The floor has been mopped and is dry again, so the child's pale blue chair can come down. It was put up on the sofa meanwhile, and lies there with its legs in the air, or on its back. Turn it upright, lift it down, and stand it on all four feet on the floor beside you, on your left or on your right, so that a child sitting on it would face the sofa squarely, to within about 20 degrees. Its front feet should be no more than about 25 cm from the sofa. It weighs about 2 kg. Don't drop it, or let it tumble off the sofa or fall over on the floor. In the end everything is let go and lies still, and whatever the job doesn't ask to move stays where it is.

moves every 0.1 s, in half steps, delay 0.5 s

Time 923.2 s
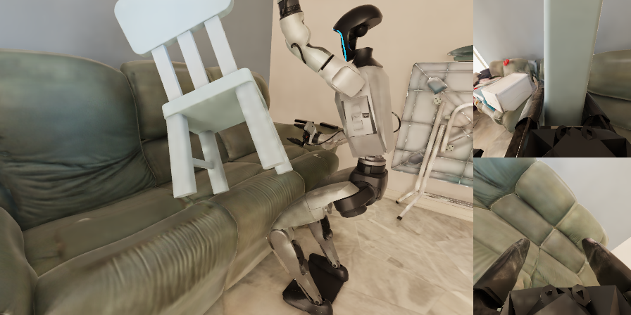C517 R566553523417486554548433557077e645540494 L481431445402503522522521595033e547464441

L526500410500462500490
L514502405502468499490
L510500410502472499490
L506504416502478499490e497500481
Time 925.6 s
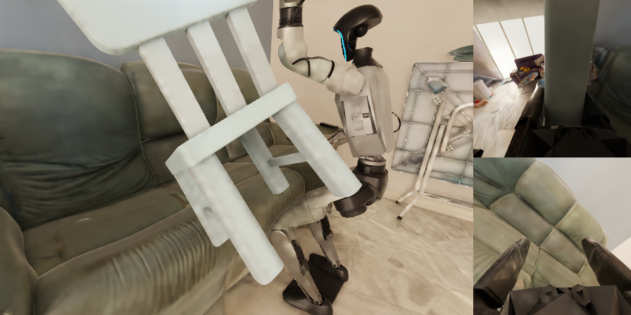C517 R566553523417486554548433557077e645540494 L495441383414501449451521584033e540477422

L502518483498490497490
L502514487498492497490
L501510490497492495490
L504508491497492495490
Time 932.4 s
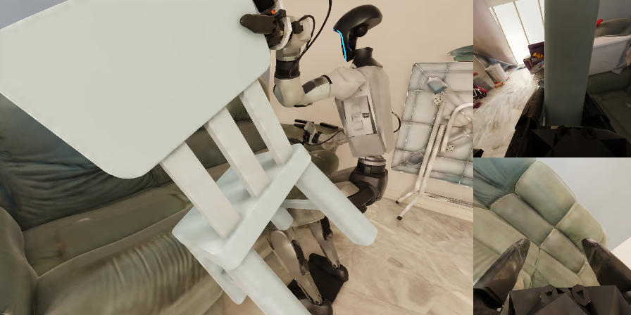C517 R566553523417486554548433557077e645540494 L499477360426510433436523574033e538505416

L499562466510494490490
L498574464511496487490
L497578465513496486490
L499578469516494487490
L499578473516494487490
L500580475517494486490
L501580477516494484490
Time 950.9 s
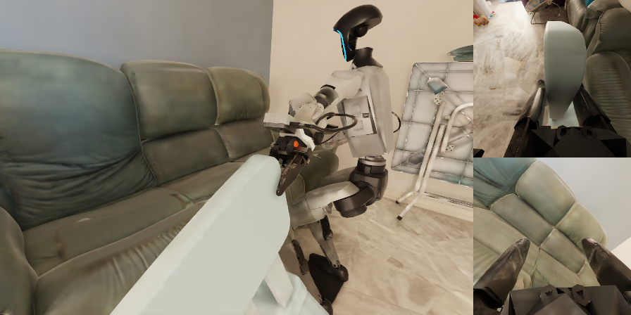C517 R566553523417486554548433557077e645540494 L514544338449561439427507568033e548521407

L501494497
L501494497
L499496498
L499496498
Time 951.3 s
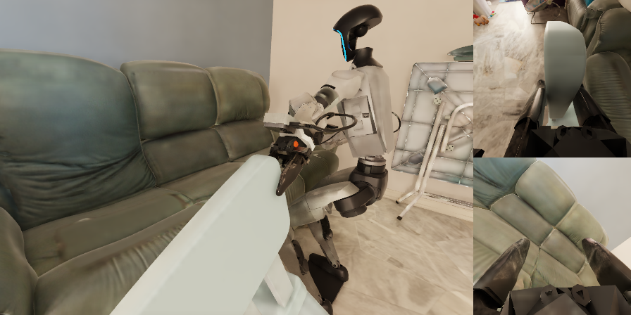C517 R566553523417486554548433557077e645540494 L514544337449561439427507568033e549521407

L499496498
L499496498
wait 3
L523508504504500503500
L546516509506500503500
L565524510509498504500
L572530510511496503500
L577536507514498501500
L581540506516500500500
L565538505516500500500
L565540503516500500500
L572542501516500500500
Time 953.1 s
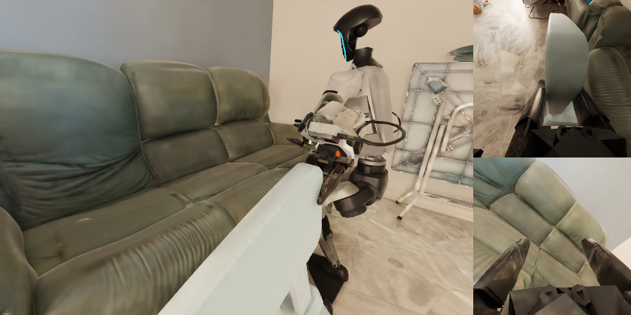C517 R566553523417486554548433557077e645540494 L533548338445562444428499569033e557529405

L563542506518498499500
L566544507520500498500
L563542506520500498500
L570548507520498498500e564506492
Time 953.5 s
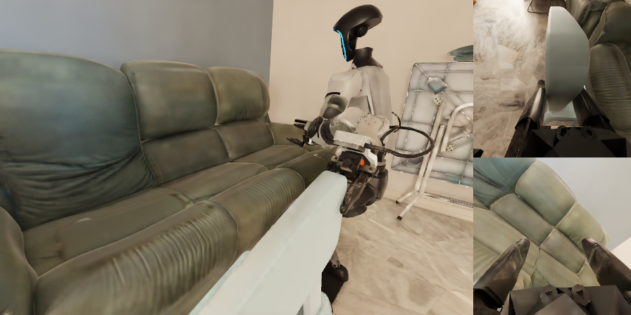C517 R566553523417486554548433557077e645540494 L543551337444565448429495570033e563531402

L575550507520500498500e572502490
L567546506519498497500
L564542508517498497500
L573548512519498497500
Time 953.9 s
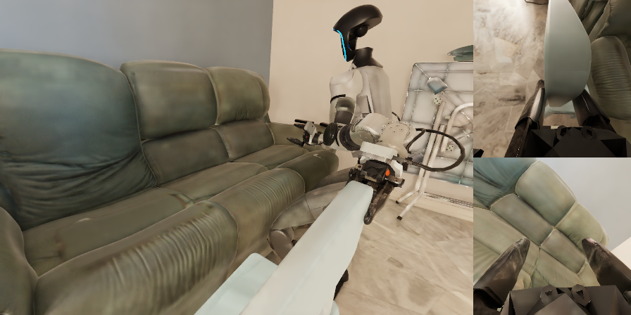C517 R566553523417486554548433557077e645540494 L553555336444568453430491571033e574533399

L570544511519496497500
L573542517517494497500e559492499
L578540521517496497500e564490504
L568532519514496497500
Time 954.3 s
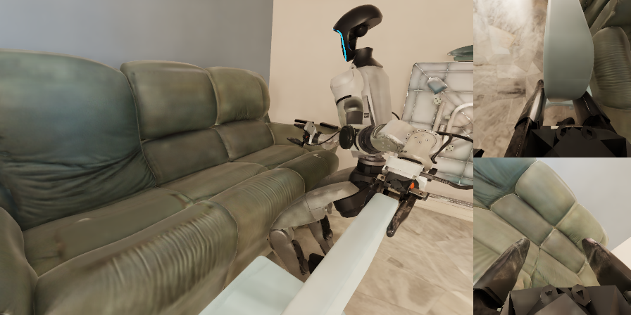C517 R566553523417486554548433557077e645540494 L563561336444573459431487571033e583532397

L552522519509496500500
L557526525508494498500
L570530535509492495500
L570530536508490493500
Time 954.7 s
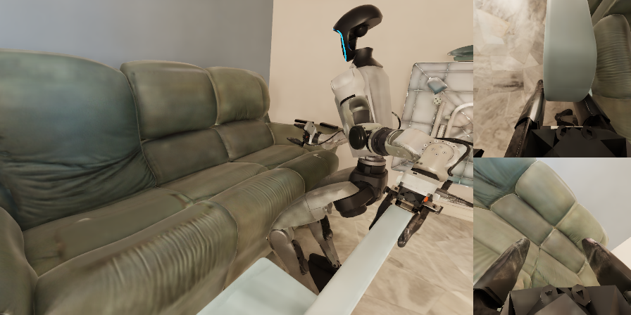C517 R566553523417486554548433557077e645540494 L572568339446578468432481571033e589531396

L571530538508490493500e545506532
L569528537508490493500e547504531
L561524535507490496500
L552516528503490498500
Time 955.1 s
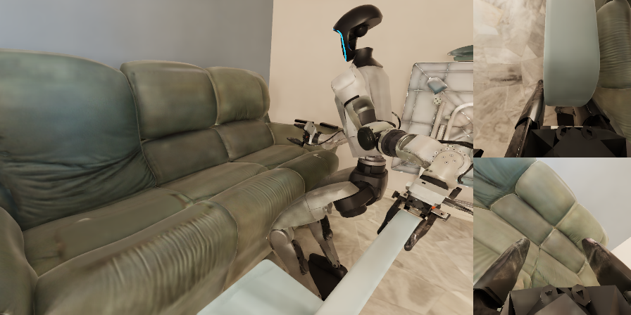C517 R566553523417486554548433557077e645540494 L579573344446580475435479573033e596531399

Re500500500 L544508517502490499500e518502515
Re500500500 L536502507502488499500e509502509
L537502509504488500500
L540502510503488498500
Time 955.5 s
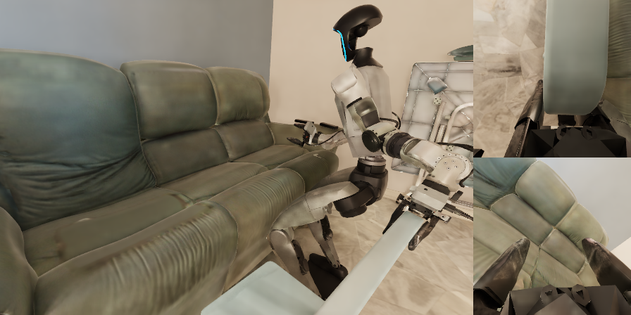C517 R566553523417486554548433557077e645540494 L587578351449583479435478573033e601532403

Re500500500 L536500507502486499500e507500508
Re500500500 L535498506502486499500e503502505
L541500507504486500500
Re500500500 L541500507504486500500e506500506
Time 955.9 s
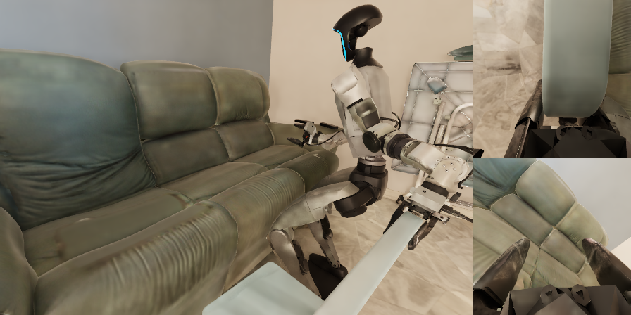C517 R566553523417486554548433557077e645540494 L589580353450584480436479574033e603533405

L543502511503486498500
Re500500500 L541500507503486498500e507502508
L543500511503486498500
L545502512503486498500
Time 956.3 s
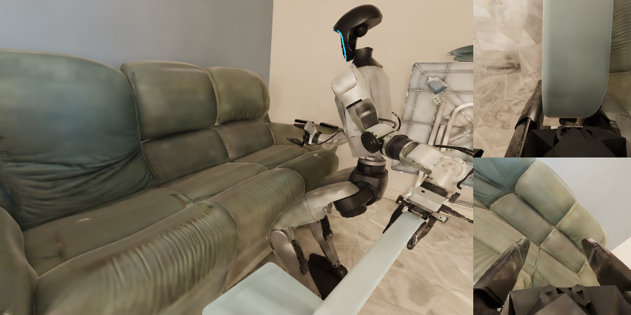C517 R566553523417486554548433557077e645540494 L590581354450584481436479574033e602534406

Re500500500 L543500511503486498500e511500508
L544500510503486498500
Re500500500 L542500509503486498500e508500507
L544500512503486498500
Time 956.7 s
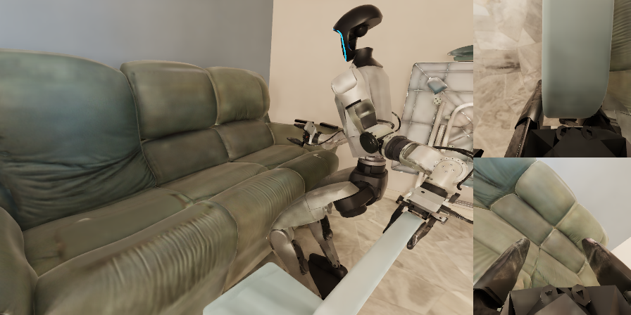C517 R566553523417486554548433557077e645540494 L590582355450584481437479574033e602535406

Re500500500 L545500512505486497500e508500507
L546502513505486497500
L545502512505486497500
L544502510505486497500
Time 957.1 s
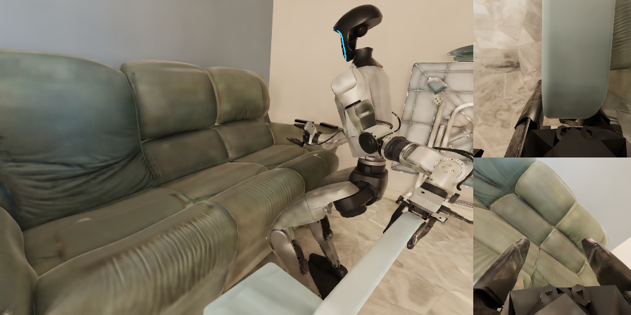C517 R566553523417486554548433557077e645540494 L591582356450584482437478574033e601535407

L543502511505484497500
L543502511505484497500
L543502511505484497500
L543502511505484497500
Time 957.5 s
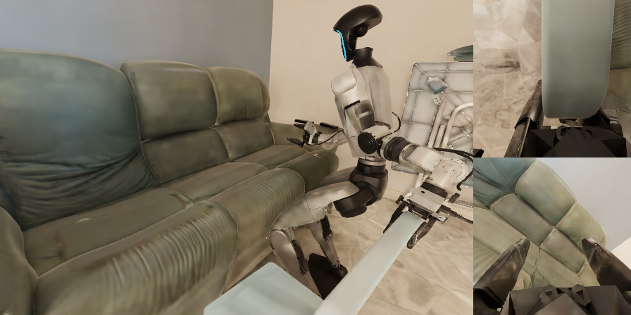C517 R566553523417486554548433557077e645540494 L592582357449584482437478575033e601535407

L539502508505486497500
L530502504503490496500
L520502503501492497500
L513500499501494497500
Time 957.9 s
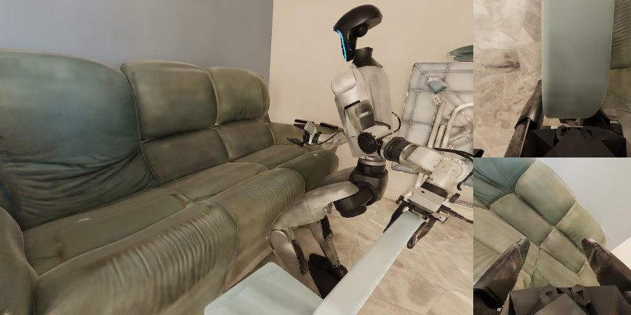C517 R566553523417486554548433557077e645540494 L592582357449584482437478575033e601535407

L508500498
L506500499
L503500498
hold
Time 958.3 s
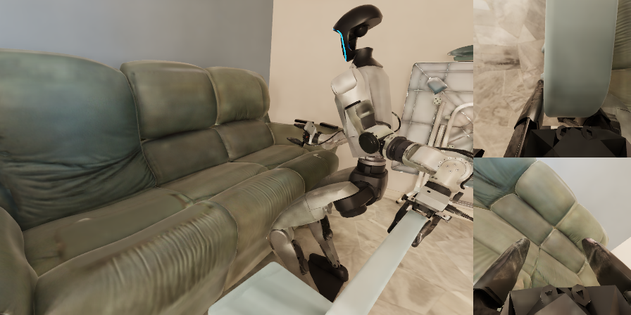C517 R566553523417486554548433557077e645540494 L595582358450584481434477572034e602535408

L502500499499500498540
L500500500500500500540
L494498497497504502532
L486498496497506502513
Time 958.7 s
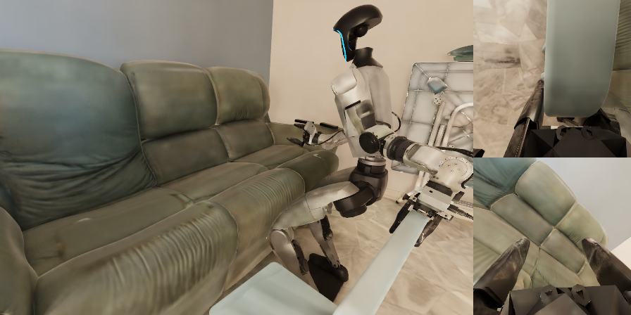C517 R566553523417486554548433557077e645540494 L596582358450585481433477570034e602535408

L489500497
L493500499
L493500499
L496500500
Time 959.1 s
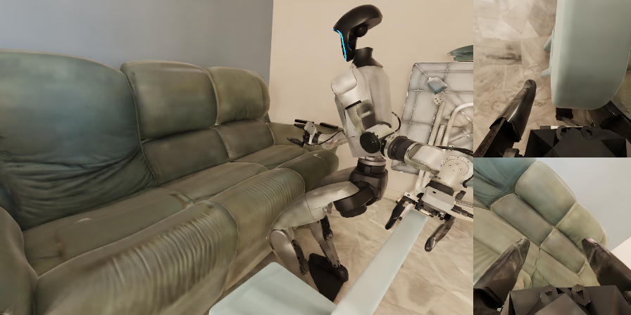C517 R566553523417486554548433557077e645540494 L598583358452586480431477568074e603535408

L492464486496498505500
L488426470491496509500
L480402461488492511500
L477398458488490511500
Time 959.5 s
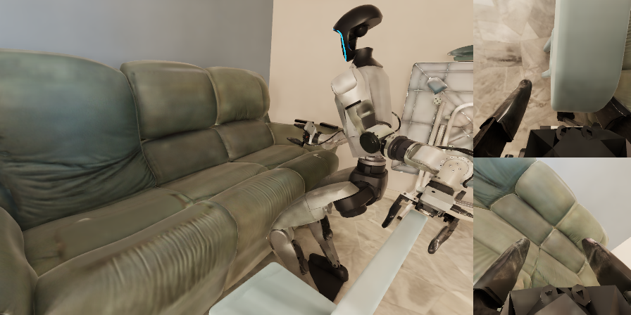C517 R566553523417486554548433557077e645540494 L597582358452585480432478569077e603535408

L463402461488486516500e514482483
L450404464487484521500e510484485
L432412472488484527500
L426418474488482527500
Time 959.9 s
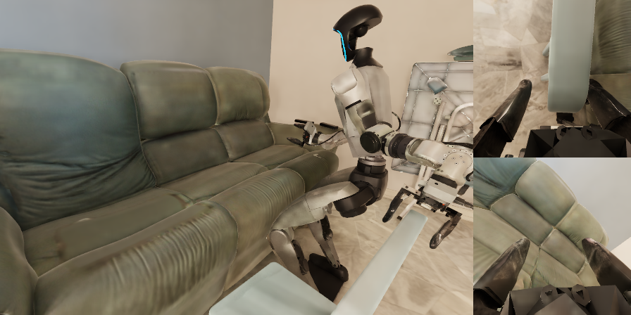C517 R566553523417486554548433557077e645540494 L595575355449583477432477570077e603534407

L452446483492488518500
L483476494498492508500
L503496498
hold
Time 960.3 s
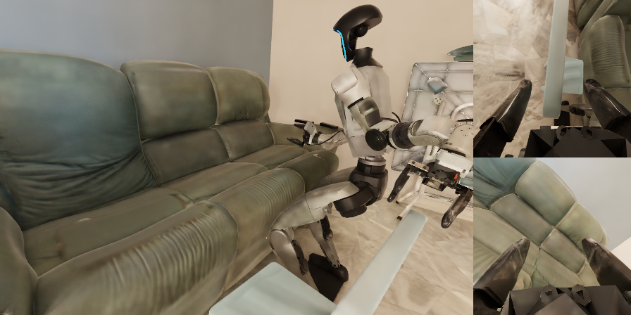C517 R566553523417486554548433557077e645540494 L588558348444576466429476566077e604532403

L503498498
hold
hold
hold
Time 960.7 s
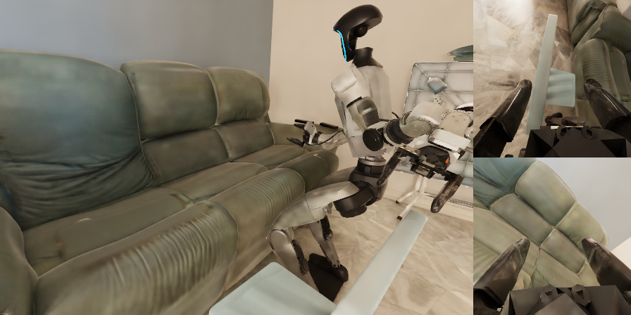C517 R566553523417486554548433557077e645540494 L580550345438568460428472563077e601532401

hold
hold
hold
hold
hold
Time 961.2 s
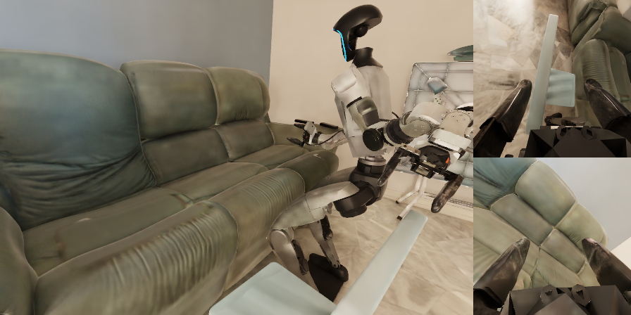C517 R566553523417486554548433557077e645540494 L580550345439568460428472563077e601532401

hold
hold
hold
hold
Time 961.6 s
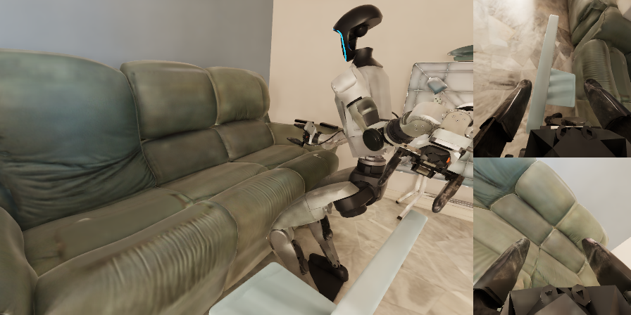C517 R566553523417486554548433557077e645540494 L581550345439568460427472563077e601532401

hold
hold
hold
hold
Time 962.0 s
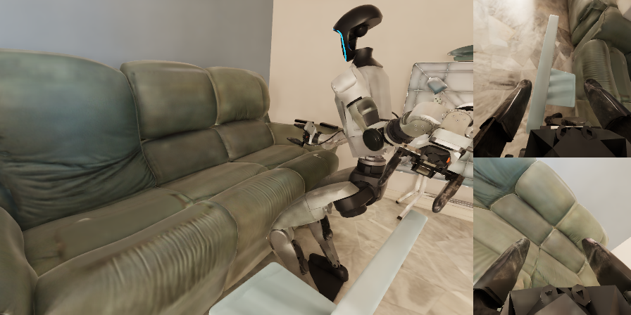C517 R566553523417486554548433557077e645540494 L581550345439568460427472563077e601532401

hold
hold
hold
hold
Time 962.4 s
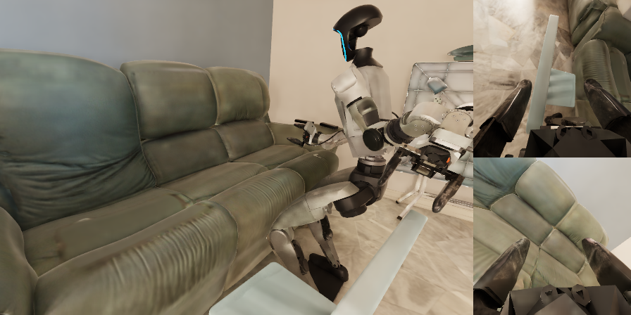C517 R566553523417486554548433557077e645540494 L581550345439568460427472563077e601532401

done
